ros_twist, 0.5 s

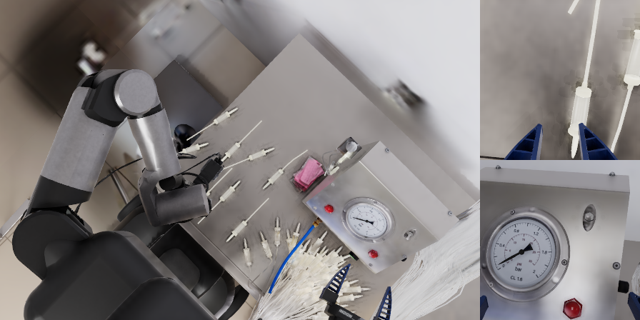R 338 -325 209, 93 25 -28, 26 -97 -1, 102. L 189 106 58, 9 0 -100, 15 -99 1, 27. Camera 287 50 1232, 4 3 -100, 70 -71 1

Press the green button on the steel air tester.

right_twist: {linear: {x: -0.003, y: 0.000, z: -0.043}, angular: {x: -0.02, y: 0.07, z: 0.00}}
right_gripper: {position: 0.080}
left_twist: {linear: {x: 0.030, y: 0.095, z: 0.052}, angular: {x: -0.03, y: 0.02, z: 0.40}}
left_gripper: {position: 0.027}
